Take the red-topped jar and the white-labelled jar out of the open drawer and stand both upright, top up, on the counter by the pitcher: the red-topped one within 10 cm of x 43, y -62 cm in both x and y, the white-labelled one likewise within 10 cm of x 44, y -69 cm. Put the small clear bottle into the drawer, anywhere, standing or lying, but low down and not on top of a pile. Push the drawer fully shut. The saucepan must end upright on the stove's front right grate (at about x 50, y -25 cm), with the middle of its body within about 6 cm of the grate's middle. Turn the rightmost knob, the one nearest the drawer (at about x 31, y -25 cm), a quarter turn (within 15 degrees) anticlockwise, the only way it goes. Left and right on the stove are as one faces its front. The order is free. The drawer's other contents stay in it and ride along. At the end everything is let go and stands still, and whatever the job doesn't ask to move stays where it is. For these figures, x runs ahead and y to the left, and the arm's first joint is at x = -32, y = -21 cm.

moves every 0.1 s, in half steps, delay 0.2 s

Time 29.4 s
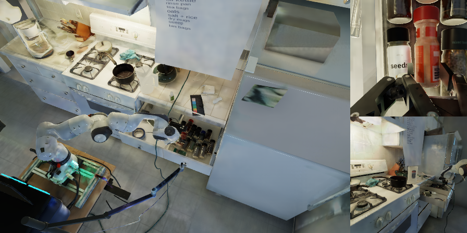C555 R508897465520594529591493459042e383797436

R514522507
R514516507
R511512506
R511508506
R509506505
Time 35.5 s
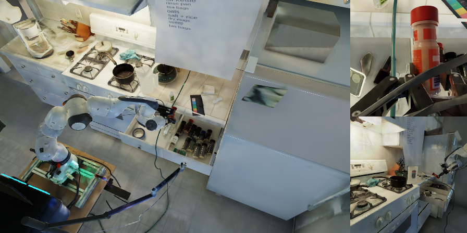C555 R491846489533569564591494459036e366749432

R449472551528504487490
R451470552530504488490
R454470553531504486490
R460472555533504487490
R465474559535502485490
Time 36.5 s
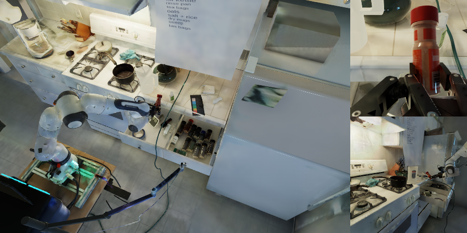C555 R466843517540535584591496458036e360743431

R512498577553504479490
R520504578555504480490
R530502550542506486490
R539502544539506487490
R547494541537508486490
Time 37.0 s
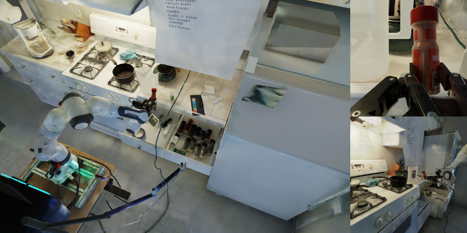C555 R456844535540505591591497460036e366750433

R546490543537506486490
R548492531532506489490
R548496526529506492490
R548496520526508493490
R546494519524508492490
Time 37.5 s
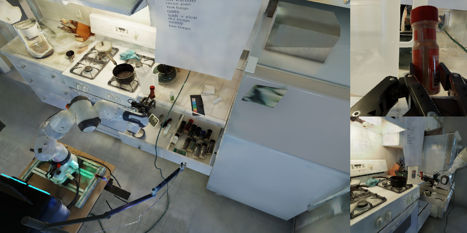C555 R455845543540488591592498460036e372759435

R545494517522508493490
R543496516520506492490
R544496514519506494490
R542496514519506494490
R542498514519506494490
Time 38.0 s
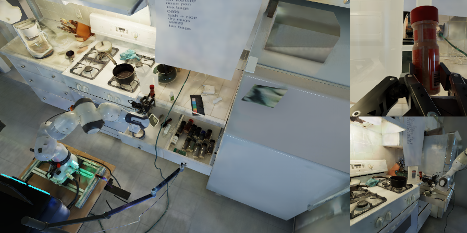C555 R455845546540480589591498459036e375765436

R542498507515506495490
R542498503512506496490
R544494497511506498490
R543492495510506497490
R543492495509506499490
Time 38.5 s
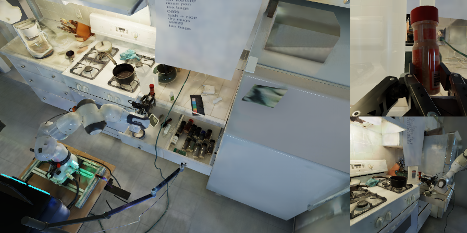C555 R455846549539475588591498459036e376769437

R543492495509506499490
R538494495509504499490
R529494496507502498490
R518496496
R510496497
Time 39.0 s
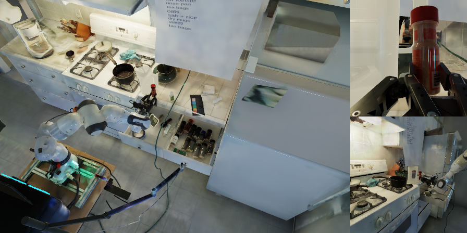C555 R458846549541472587590499457036e377771437

R503496497
R499496497
R496498499
R494498498
R494498498
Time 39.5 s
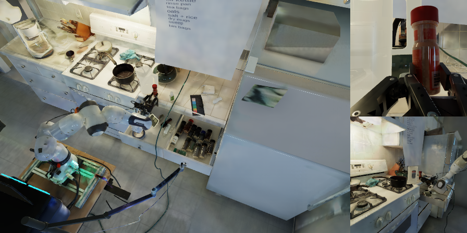C555 R461845548542470586590500456036e378773438

R494498500
R494498500
R494498500
R494498500
R494498500
R494510500
R494520500
R496526500
R497530503
R498530506
R497532507
